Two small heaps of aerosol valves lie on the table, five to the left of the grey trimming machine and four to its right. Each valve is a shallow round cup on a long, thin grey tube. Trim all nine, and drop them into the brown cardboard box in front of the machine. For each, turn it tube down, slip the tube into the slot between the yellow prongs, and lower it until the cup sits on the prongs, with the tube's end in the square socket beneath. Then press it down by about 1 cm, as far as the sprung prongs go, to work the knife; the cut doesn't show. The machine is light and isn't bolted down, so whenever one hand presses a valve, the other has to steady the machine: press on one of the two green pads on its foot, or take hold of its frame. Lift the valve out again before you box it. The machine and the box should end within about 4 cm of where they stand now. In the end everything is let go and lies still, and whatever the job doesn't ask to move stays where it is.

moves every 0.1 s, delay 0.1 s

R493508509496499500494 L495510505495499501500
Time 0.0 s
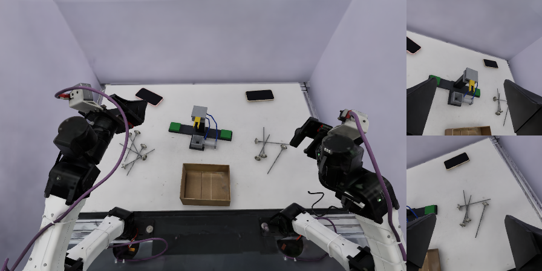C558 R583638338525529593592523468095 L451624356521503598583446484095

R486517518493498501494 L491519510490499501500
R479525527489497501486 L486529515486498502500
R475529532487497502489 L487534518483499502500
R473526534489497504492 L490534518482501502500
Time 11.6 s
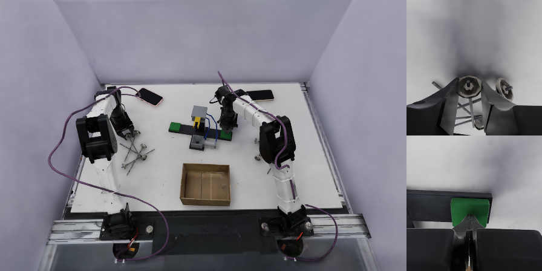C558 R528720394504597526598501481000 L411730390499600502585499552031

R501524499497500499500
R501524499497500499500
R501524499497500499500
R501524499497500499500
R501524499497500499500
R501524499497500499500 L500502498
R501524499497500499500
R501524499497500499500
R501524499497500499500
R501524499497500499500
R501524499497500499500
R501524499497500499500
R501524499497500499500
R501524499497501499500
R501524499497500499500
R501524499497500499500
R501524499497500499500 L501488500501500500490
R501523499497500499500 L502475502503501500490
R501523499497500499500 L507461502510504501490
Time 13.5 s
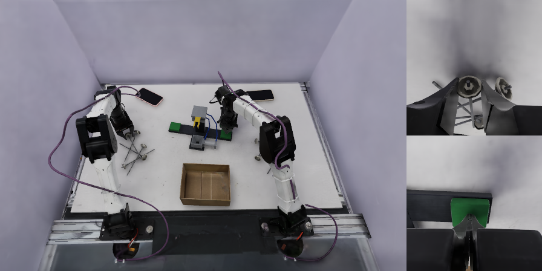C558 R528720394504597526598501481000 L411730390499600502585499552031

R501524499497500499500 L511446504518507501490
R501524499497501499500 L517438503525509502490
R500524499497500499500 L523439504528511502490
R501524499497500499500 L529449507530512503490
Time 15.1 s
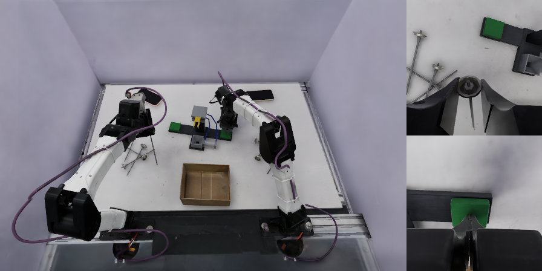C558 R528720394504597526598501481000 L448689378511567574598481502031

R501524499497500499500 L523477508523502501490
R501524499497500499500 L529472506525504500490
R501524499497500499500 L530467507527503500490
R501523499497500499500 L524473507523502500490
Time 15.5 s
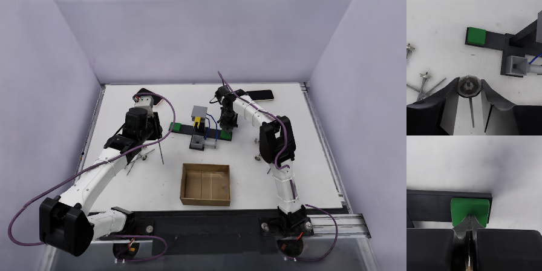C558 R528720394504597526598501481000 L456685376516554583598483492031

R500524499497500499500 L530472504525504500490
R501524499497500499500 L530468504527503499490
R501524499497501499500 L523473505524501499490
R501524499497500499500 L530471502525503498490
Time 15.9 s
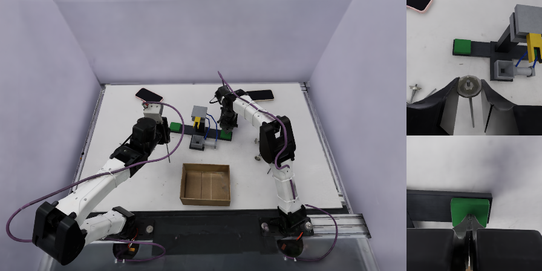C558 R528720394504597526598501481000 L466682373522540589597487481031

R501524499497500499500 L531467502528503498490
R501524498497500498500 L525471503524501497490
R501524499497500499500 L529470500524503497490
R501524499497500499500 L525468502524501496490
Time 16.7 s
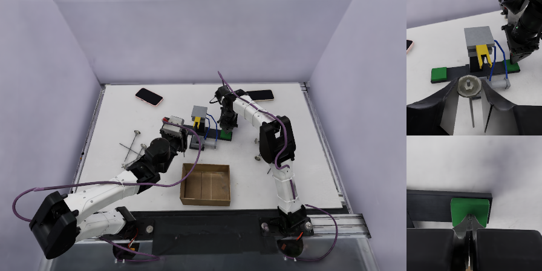C558 R528720394504597526598501481000 L483675370534511593594499466031

R501524499497500499500 L515485502514500496490
R501524499497500499500 L514488502512500497490
R501524499497500499500 L511489502511500496490
R501524499497500499500 L510488502510500496490
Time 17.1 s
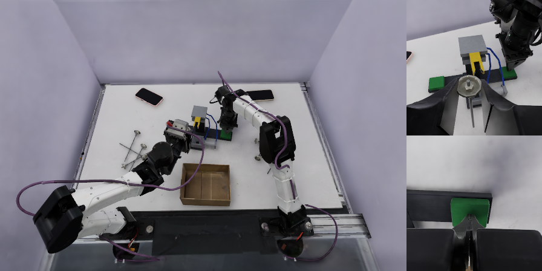C558 R528720394504597526598501481000 L487674370536503593593502464031

R501524499497500499500 L510489501510500496490
R501524499497500499500 L511490500509500496490
R501524499497500499500 L509492500508500496490
R501524499497500499500 L506492501506499496490
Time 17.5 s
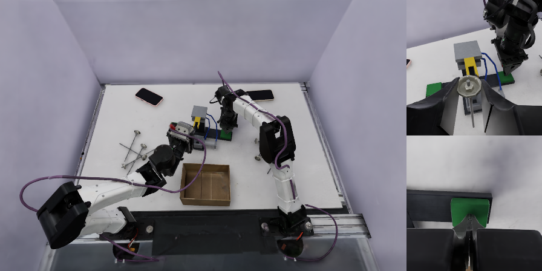C558 R528720394504597526598501481000 L490672369538498592592504462031

R501524499497500499500 L503492502505498496490
R501524499497500499500 L502493503504498496490
R501524499497500499500 L502495503504498497490
R501523499497500499500 L502495503503499497490
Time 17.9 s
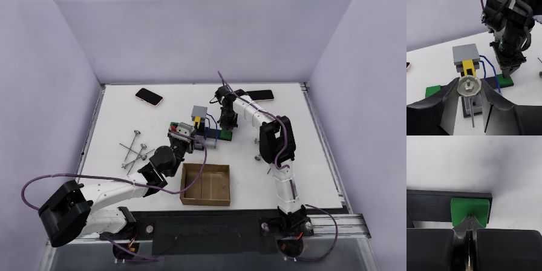C558 R528720394504597526598501481000 L491671369538495592592504462031

R501524499497500499500 L501496502503499497490
R501524499497500499500 L501495500502499497490
R501524499497500499500 L500495500502500498490
R501524499497500499500 L500497500
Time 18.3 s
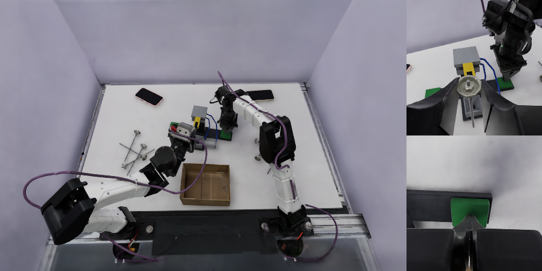C558 R528720394504597526598501481000 L491671370537492593593504463031

R501524499497500499500
R501524499497500499500
R501523499497500499500
R501524499497500499500
R501524499497500499500
R501524499497500499500
R501524499497500499500 L501502499
R501524499497500499500
R501524499497500499500
R501523499497500499500 L503503505501499500490
R501523499497500499500 L505505511502498500490
R501523499497500499500 L508507520502497500490
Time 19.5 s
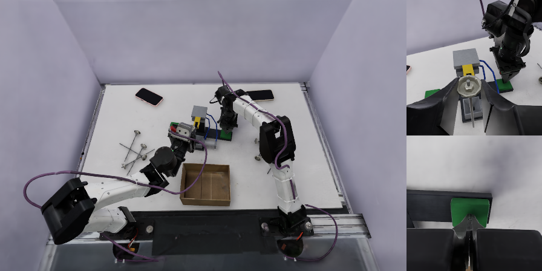C558 R528720394504597526598501481000 L492671370537492593593504463031

R501524499497500499500 L509505527502496498490
R501524499497500499500 L506494529503495496490
R501523499497500499500 L507482527505495494490
R501524499497501499500 L507476524506496493490
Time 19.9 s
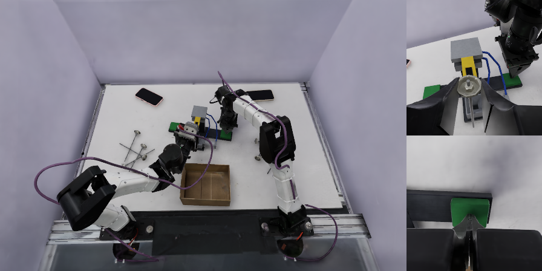C558 R528720394504597526598501481000 L493680376534497594594508466031

R501524499497500499500 L506478522506497493490
R501524499497500499500 L504486522505496494490
R501524499497500498500 L504491522504496495490
R501524499497500499500 L504498518504497495490
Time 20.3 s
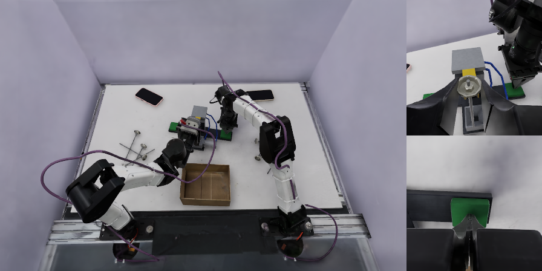C558 R528720394504597526598501481000 L495679382531495595595506469031

R501523499497501499500 L502502514504498495490
R501524499497500499500 L500509510504498496490
R501524499497500499500 L499512507503498497490
R501524499497500498500 L499514505502499497490
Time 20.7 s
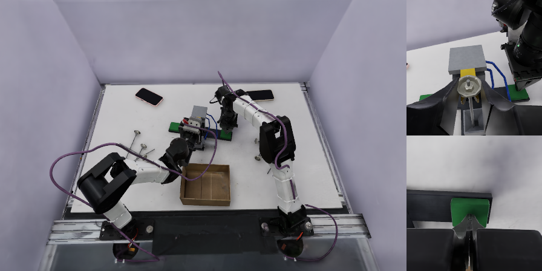C558 R528720394504597526598501481000 L495683385530494595595506471031

R501523499497500499500 L497513503501499499490
R501523499497500499500 L497517502
R501523499497500499500 L496520502497499502490
R501524499497500498500 L496523501496499504490
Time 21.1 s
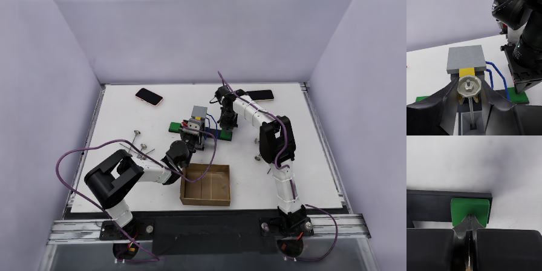C558 R528720394504597526598501481000 L496685385529490595596504471031

R501523499497500499500 L496524501495499505490
R501524499497500499500 L496526501494499505490
R501524499497501499500 L496529501494499506490
R501524499497500499500 L496530501493499506490
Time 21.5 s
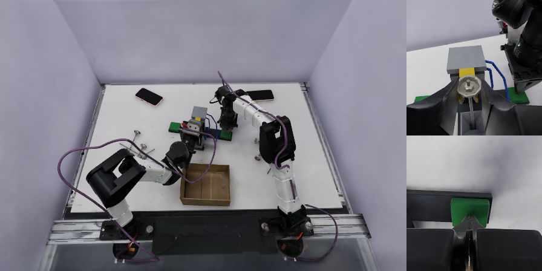C558 R528720394504597526598501481000 L496685385529489595596503471031

R501524499497500499500 L496529501493499506490
R501524499497500498500 L496527501493499506490
R501523499497500499500 L496527501493499506490
R501523499497501499500 L496527501493499506490
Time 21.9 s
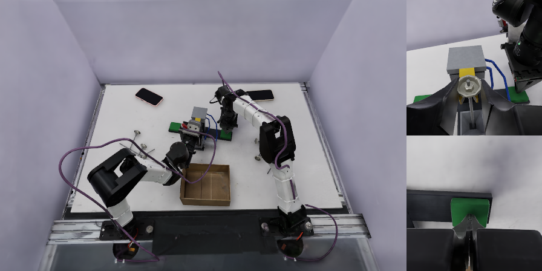C558 R528720394504597526598501481000 L496686385529489595596504471031

R501524499497500499500 L496525501494499506490
R501524499497500499500 L496523501494499506490
R501524499497500498500 L496522501494499506490
R501524499497500499500 L496521501494499506490
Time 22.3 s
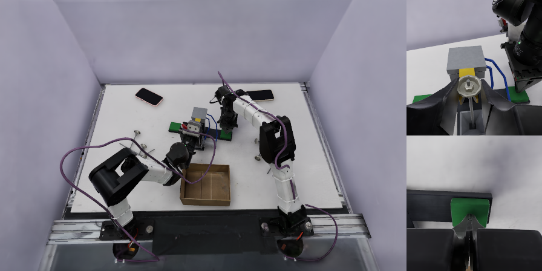C558 R528720394504597526598501481000 L496687385529489595596503471031

R501524499497501499500 L496521500494499506490
R501524499497500499500 L496498500497499503490
R501523499497500499500 L496474500500499499490
R501523499497500498500 L498456500
R501524499497500498500 L501439501
R501524499497500499500 L501442500497496497490
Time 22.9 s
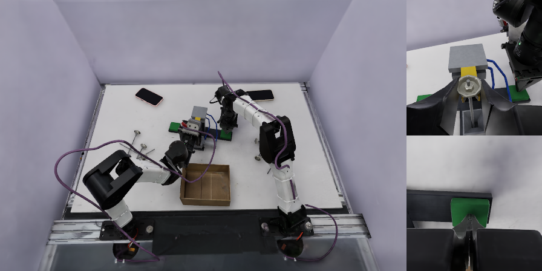C558 R528720394504597526598501481000 L495684385530492595595505471031

R501524499497500499500 L500447497495493493490
R501524499497500499500 L497451490491489489490
R500524499497500499500 L494452486488486486490
R501524499497501499500 L492449480486483484490
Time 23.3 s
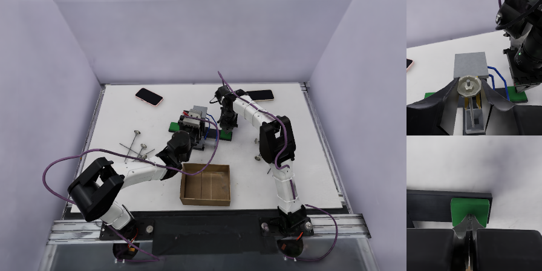C558 R528720394504597526598501481000 L495676384523504597597503477031

R501524499497500499500 L489448476485482482490
R501524499497500499500 L487458470484481483490
R501524499497500498500 L485469466483480484490
R501524499497501498500 L484483463482480485490
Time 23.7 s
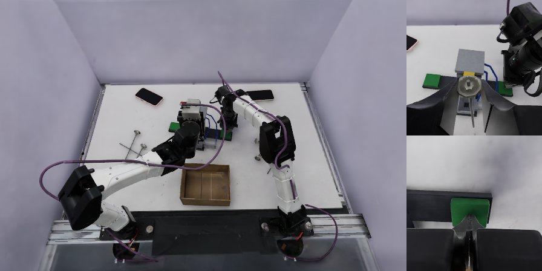C558 R528720394504597526598501481000 L494668378511517598599491490031

R501524499497501499500 L484491462482479485490
R501523499497500499500 L484498463483479484490
R501523499497500499500 L485504464483478485490
R501524499497500498500 L488513466483478486490
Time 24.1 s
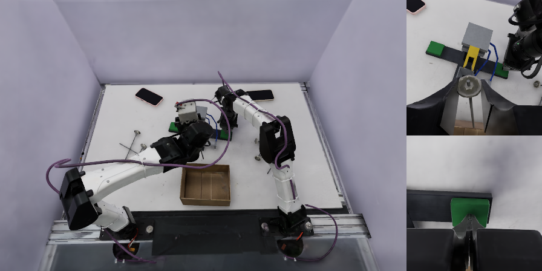C558 R528720394504597526598501481000 L492670366497540592597479512031

R501524499497500498500 L489516467483478486490
R501524499497500499500 L490518468484479486490
R501524499497500499500 L493518468484479485490
R501524499497500499500 L497520469484480483490
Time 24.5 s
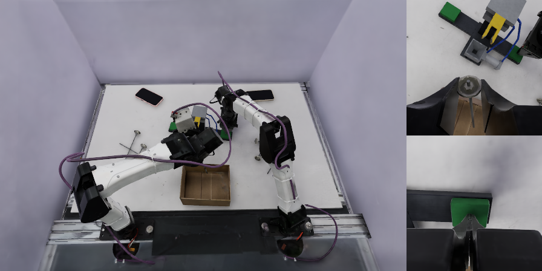C558 R528720394504597526598501481000 L489681356483558580591479535031

R500523499497500499500 L501522470484481483490
R501524499497501498500 L503512478490486485490
R501524499497500498500 L505513479490487486490
R501524499497500499500 L507519479490487486490
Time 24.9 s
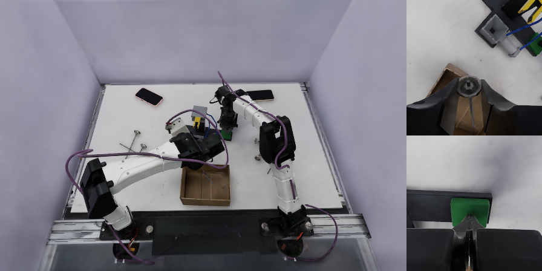C558 R528720394504597526598501481000 L488689349478570567583477551031

R501524499497500499500 L506519482491489489490
R501524499497500498500 L506526481490489490490
R501524499497500499500 L507527482490490489490
R501524499497501499500 L508527483490490489490
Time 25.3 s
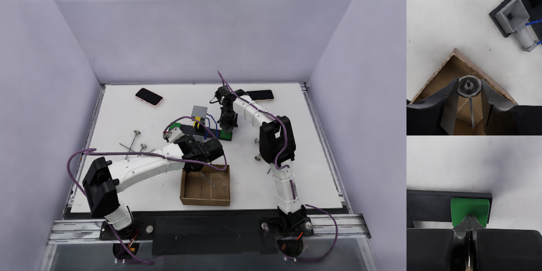C558 R528720394504597526598501481000 L488700342476581554574479564031

R501524498497500499500 L510525487492491488490
R501524499497500498500 L515519493495492488490
R501524499497500498500 L515514497497493489490
R501524499497500498500 L514509501499494490490
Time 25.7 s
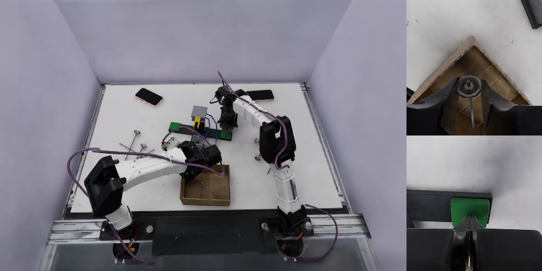C558 R528720394504597526598501481000 L488709336475587543569484571031

R501524499497500498500 L513506503500495491490
R501523499497500498500 L511504503501496492490
R501524499497501498500 L511502504502496492490
R501524499497501498500 L511501504502497493490
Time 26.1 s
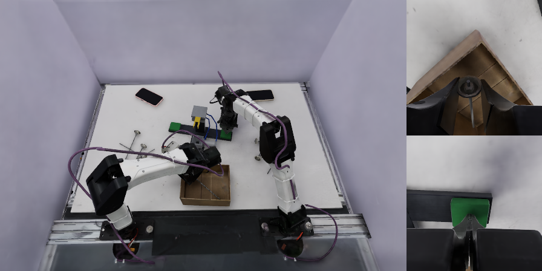C558 R528720394504597526598501481000 L489713335477589539565485574031

R501524499497500498500 L511501504502497493490
R501524499497500498500 L511501505502497493490
R501524499497500498500 L510499505502498494490
R501524499497500498500 L509496506503498494490
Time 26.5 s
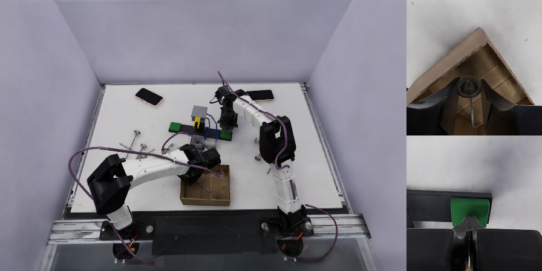C558 R528720394504597526598501481000 L489716334477590536563485576031

R501524499497500498500 L510493507504499494515
R501524499497500498500 L509492507504499495515
R501523499497500498500 L508491507504499495515
R501524499497500498500 L508491507504499495500
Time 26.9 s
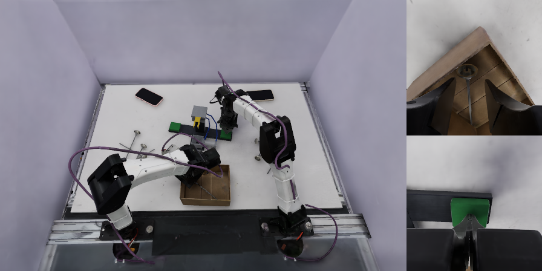C558 R528720394504597526598501481000 L490717334478591536563485576044

R501524499497500498500 L508491506504499496500
R501524499497500498500 L507491505504499496500
R501523499497501498500 L505492504503500497500
R501524499497501498500 L505492504503500497500
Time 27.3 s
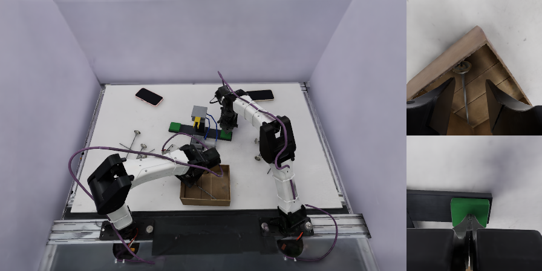C558 R528720394504597526598501481000 L491717334479591536562483577045

R501524499497500498500 L504492503503500498500
R501524499497500498500 L503493503
R501524499497500498500 L502494502
R501524499497500498500 L500497501
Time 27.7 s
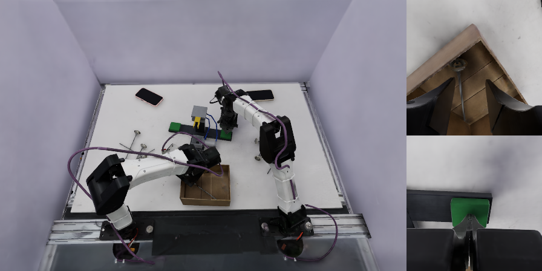C558 R528720394504597526598501481000 L492715335482591538561480577045

R501523499497500498500
R501524499497500498500
R501524499497500498500
R501524499497500498500
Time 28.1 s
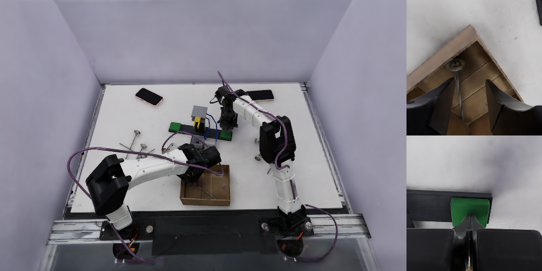C558 R528720394504597526598501481000 L492715336481590539560479577045

R501524499497500498500
R501523499497501498500
R501523499497500498500
R501524499497500498500
R501524499497500498500
R501524499497500498500
R501524499497500498500
R501524499497500498500 L500490499497505501500
R501524499497500498500 L500480499496509501500
R501524499497500498500 L492468505493516501500
R501524499497501498500 L481464510490522501500
